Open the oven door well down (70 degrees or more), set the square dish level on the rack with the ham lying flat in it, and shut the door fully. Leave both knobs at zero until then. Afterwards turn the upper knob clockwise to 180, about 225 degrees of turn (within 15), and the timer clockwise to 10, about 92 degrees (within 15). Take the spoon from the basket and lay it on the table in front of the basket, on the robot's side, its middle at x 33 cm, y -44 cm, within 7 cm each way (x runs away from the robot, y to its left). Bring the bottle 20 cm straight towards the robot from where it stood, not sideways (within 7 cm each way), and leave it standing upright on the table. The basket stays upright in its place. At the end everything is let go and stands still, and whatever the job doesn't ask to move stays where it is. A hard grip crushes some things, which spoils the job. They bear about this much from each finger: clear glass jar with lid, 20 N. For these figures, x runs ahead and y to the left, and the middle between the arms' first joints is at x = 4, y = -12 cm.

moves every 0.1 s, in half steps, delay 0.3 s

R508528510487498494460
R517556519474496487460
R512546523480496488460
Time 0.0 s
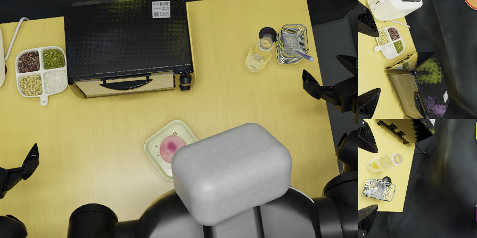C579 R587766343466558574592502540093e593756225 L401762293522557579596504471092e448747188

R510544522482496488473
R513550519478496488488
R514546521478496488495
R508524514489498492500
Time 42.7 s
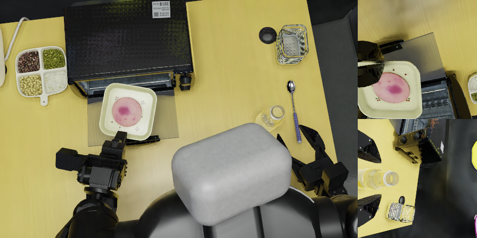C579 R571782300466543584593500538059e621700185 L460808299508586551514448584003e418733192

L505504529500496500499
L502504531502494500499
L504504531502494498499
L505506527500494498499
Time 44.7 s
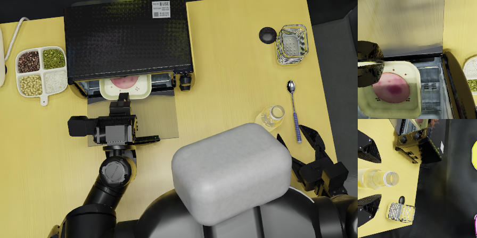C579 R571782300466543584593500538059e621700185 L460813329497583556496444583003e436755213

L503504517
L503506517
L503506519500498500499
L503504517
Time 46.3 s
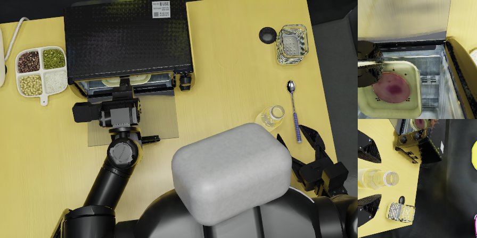C579 R571782300466543584593500538059e621700185 L460816340494582556492443582003e441758222

L506508503
L506508503
L506508503e492498509
L506506503e490498508
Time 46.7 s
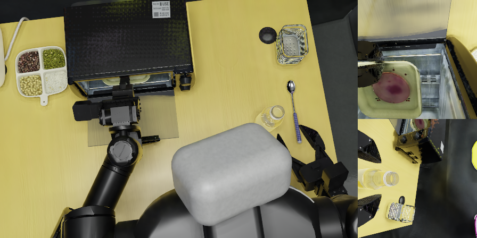C579 R571782300466543584593500538059e621700185 L460817341494582556492443582003e442758223

L504502503
L504502501
L504502499
L504502499
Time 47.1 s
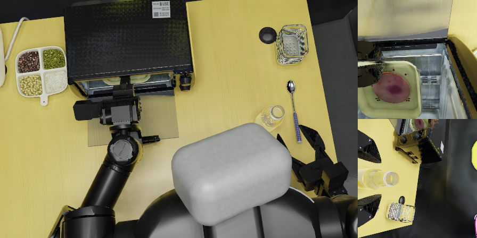C579 R571782300466543584593500538059e621700185 L460818341494582556492443582003e441758224

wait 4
L500500498500498498514
L500500498500498498505
L500500498
L498498500
hold
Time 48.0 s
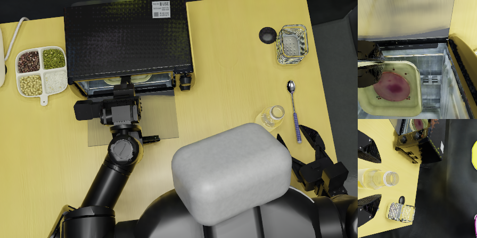C579 R571782300466543584593500538059e621700185 L461818341494582557492443582008e441758224

hold
L498498500500500500508
L498498500500500500508
L499484494500500500506
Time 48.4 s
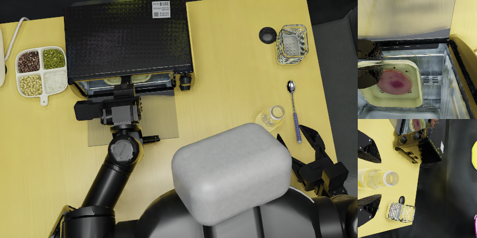C579 R571782300466543584593500538059e621700185 L461818341494582557491443582006e441758224

L501472486
L501464484
L501466482
L502480490
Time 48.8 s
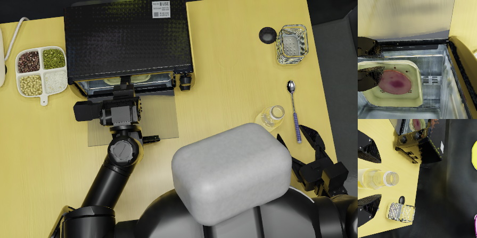C579 R571782300466543584593500538059e621700185 L461815340494583556491444582013e440758223

L501492496
hold
hold
hold
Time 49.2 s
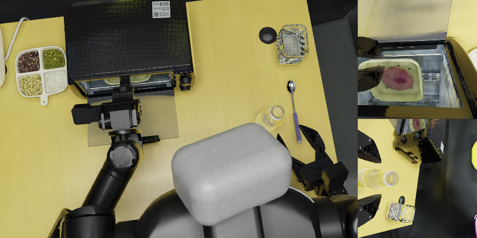C579 R571782300466543584593500538059e621700185 L461811337494582556491443582013e439757221

hold
L506500491504502501488
L514500480506502501488
L520502471506504501492
L522502471506504499500
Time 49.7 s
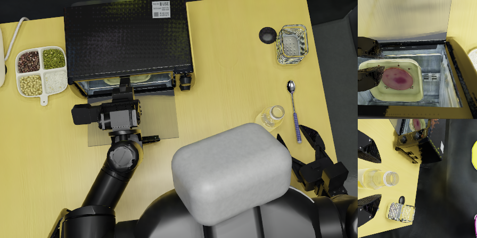C579 R571782300466543584593500538059e621700185 L461810337494581558492442581009e439757220

L519502473506504499500
L519502473506504499500
L520502471506504499500
L517502475504504501500
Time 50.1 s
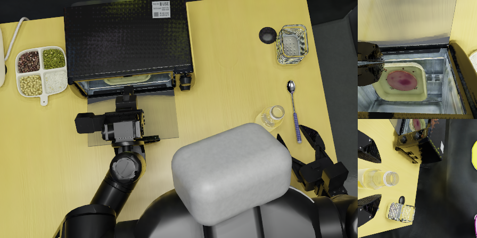C579 R571782300466543584593500538059e621700185 L464810332495579562493438578000e439756214

L517502475504504501500
L517500477508504499500
L520504471506504499500
L520504469506504499500
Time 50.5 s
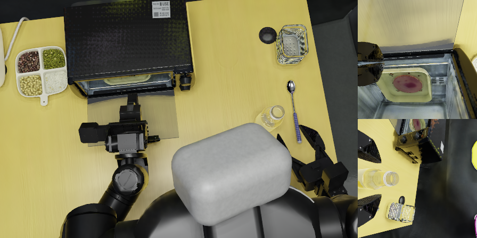C579 R571782300466543584593500538059e621700185 L467810328496576565495435576000e439754208

L520500471506504499500
L520502471506504499500
L519502473506504499500
L517504475504502501500
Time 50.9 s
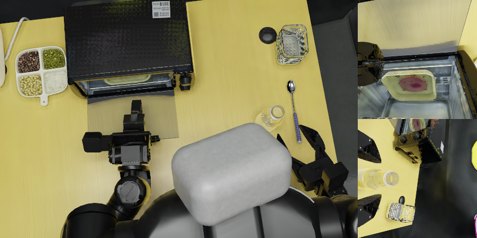C579 R571782300466543584593500538059e621700185 L470810323498572569497431572000e438752202

L517502475504502501500
L521500475506504499500
L522502471506504499500
L520502471506504499500
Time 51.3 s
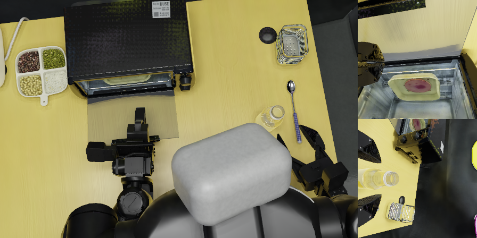C579 R571782300466543584593500538059e621700185 L473810318499569572498428569000e438749197

L520502471506504499500
L520502471506504499500
L520504471506504499500
L517504475
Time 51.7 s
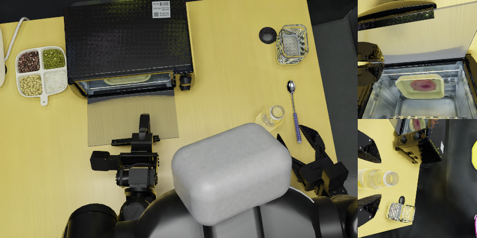C579 R571782300466543584593500538059e621700185 L476810313501565576500424565000e438747193

L515504474504504501500
L517500475508504499500
L520504469506504499500
L520506469504504499500
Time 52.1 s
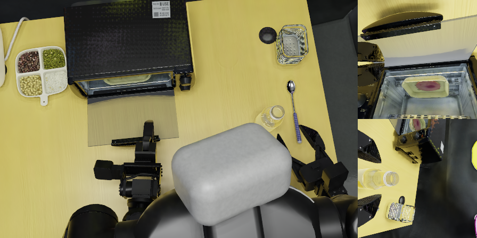C579 R571782300466543584593500538059e621700185 L479810309502562578501422562000e438745189

L520504471506504499500
L518504471506504501500
L520504469506504501500
L517504475
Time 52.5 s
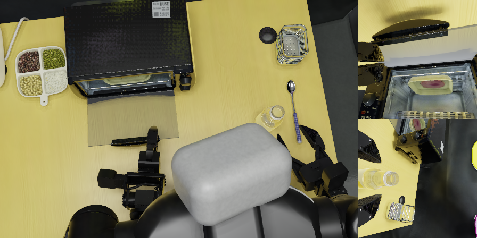C579 R571782300466543584593500538059e621700185 L482810305505557582502418557000e438742186

L517506473504502499500
L517504475508504499500
L520510471508504499500
L520510471508504499500
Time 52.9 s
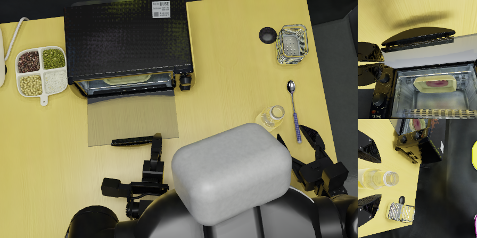C579 R571782300466543584593500538059e621700185 L485810300506554584503416554000e438740183

L522510470506504499500
L517508477
L513514484507502497500
L512518488514504499500
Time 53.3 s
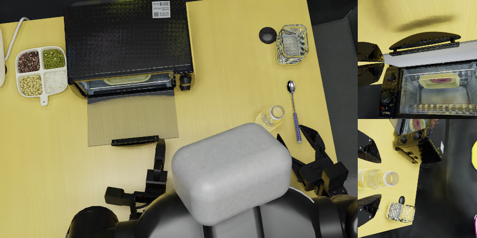C579 R571782300466543584593500538059e621700185 L488810295508548588505412547000e439738181

L513528484513504498500
L512530492513502498500
L511532498513502498500
L508532501513504498500
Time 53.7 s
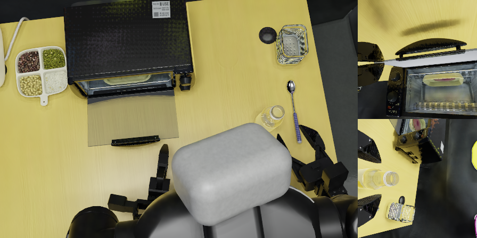C579 R571782300466543584593500538059e621700185 L490813292510540591505408540000e440738180

L506532501513504498500
L504524503510502500500e521514508
L501518508508500499500e519514510
L499514514508500499500
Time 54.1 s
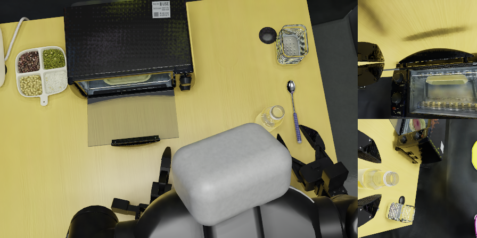C579 R571782300466543584593500538059e621700185 L492818291513532594504405532000e443741182

L498512524
L498506530
L497500528
L497494526
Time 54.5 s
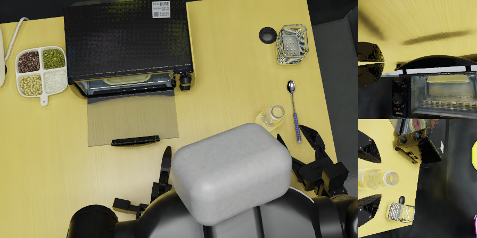C579 R571782300466543584593500538059e621700185 L492822292514527595504404527000e445744184

L499488528
L498488522
L499468518
L499450516
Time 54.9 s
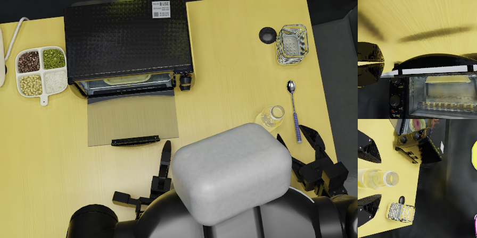C579 R571782300466543584593500538059e621700185 L492822298513527595504404527000e445745186

L497430526
L498418534
L495414548
L495412558
